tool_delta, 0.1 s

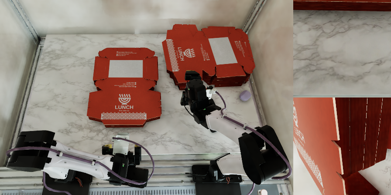R 193 838 505, -6 51 86, -4 86 -51, 92. L -81 875 228, 1 70 71, 100 -1 -1, 93. Camera 967, 1 89 46, 100 -2 0

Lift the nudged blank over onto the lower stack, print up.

R487478495533490503487 L509498498501505500500
